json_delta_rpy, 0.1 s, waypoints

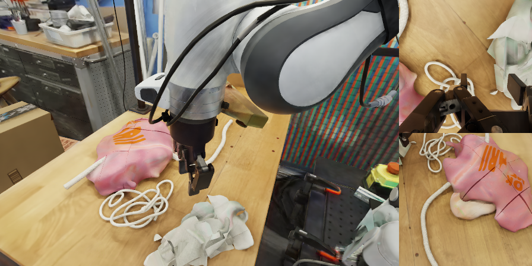R 455 271 115, 4 -1 -100, -79 61 -4, 51. Camera 291 539 447, 39 -72 -57, -87 -50 4

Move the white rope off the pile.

{"arm": {"position": {"x": 54.1, "y": -96.7, "z": -5.9}, "rotation": {"roll": 0.2, "pitch": 2.6, "yaw": -10.4}, "grip": 0.42}}
